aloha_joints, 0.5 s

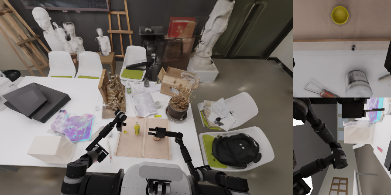R joints -76 92 75 -66 98 76 -12, 481 41 252, 1 100 7, 0 7 -100, 80. L joints -117 -83 127 -88 -22 105 53, 558 334 133, 0 0 -100, -100 0 0, 80. Camera -55 58 1410, 63 3 -78, 8 -100 3
[-2.039, -1.442, 2.212, -1.534, -0.382, 1.834, 0.918, 1.00, -1.327, 1.611, 1.308, -1.150, 1.710, 1.319, -0.202, 1.00]

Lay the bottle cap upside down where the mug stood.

done
